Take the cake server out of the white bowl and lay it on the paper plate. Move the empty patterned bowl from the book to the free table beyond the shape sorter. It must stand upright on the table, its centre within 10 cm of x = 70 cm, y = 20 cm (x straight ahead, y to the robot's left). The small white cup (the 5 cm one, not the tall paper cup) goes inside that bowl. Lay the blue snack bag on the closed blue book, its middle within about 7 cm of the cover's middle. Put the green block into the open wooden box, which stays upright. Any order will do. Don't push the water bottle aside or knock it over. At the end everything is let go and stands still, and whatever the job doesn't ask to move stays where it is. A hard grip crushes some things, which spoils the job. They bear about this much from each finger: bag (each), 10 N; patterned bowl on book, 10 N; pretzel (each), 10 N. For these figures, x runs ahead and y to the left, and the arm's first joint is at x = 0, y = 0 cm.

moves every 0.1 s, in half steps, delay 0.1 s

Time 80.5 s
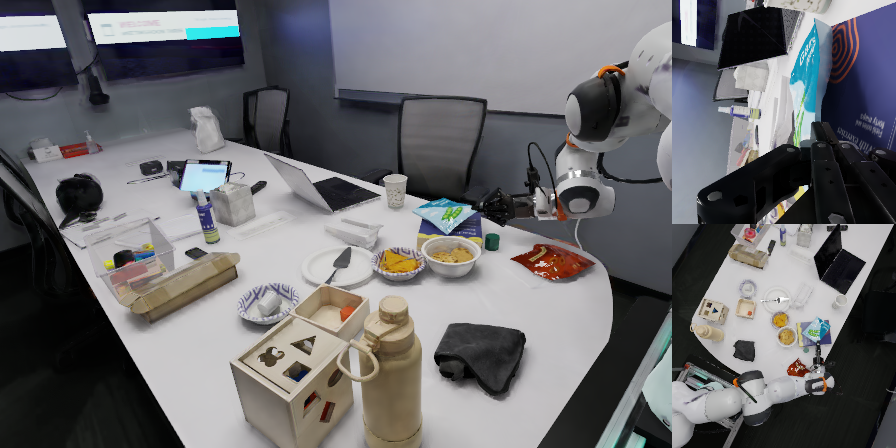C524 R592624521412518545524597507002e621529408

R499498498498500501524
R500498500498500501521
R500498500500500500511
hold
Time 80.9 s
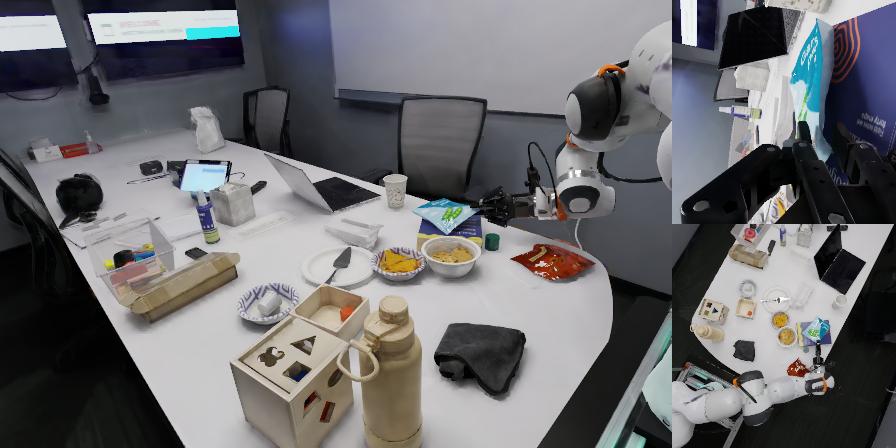C524 R592623520412518545523597507025e621529408

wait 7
R507500497
R515498493
R525496487
R534492483
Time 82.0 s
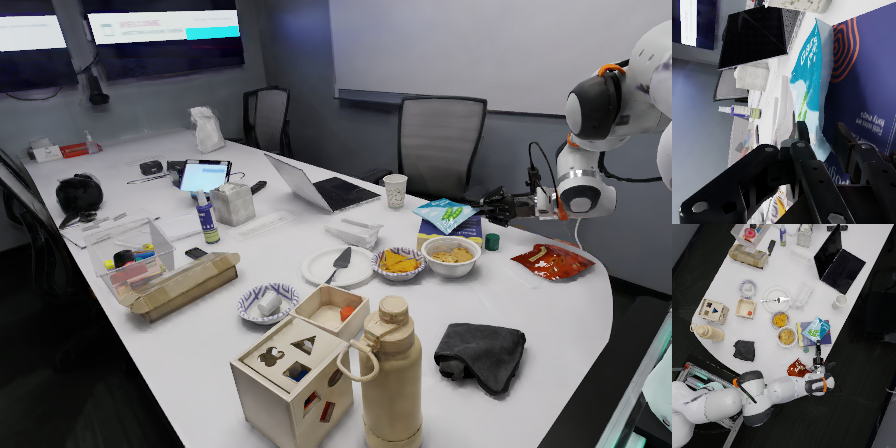C524 R593623520412518544524597507025e621528408

R545488478
R552486474
R559478469
R560472467
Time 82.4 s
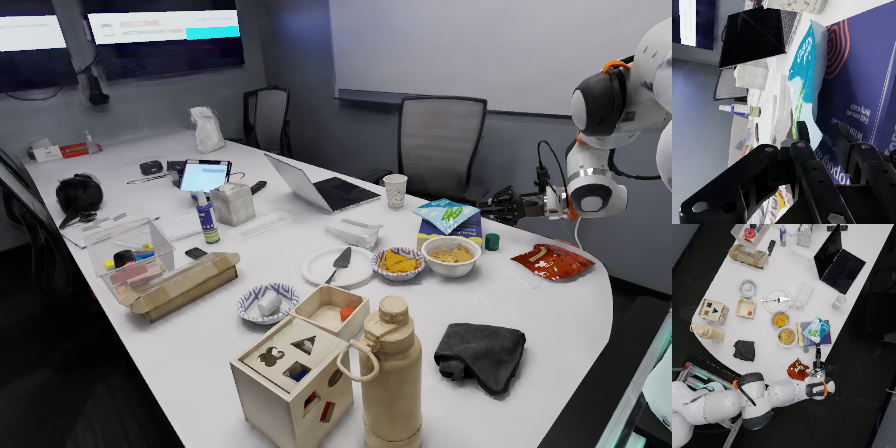C524 R599622517412519545524597506025e623527408

R552472459504494494500
R542476452506490489500
R523486459512480479500
R507494466516474473500
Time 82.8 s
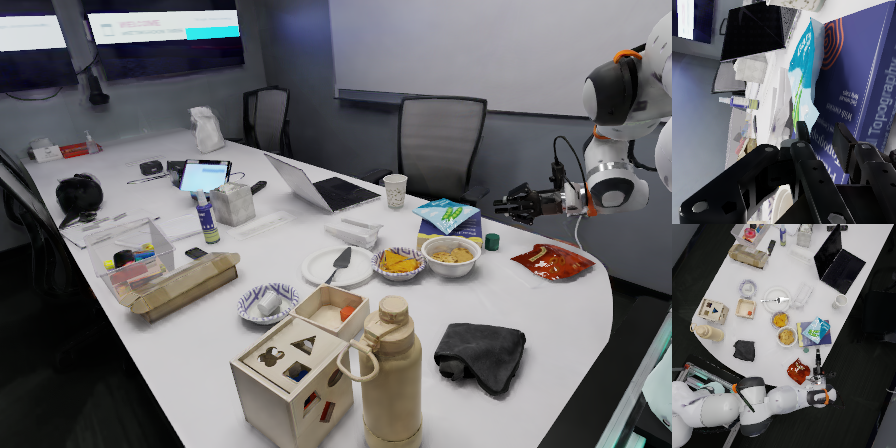C524 R608619511411522541528595510025e626522407

R496502476520470467540
R489508481520466462540
R486510484520464461538
R489512490521464460528
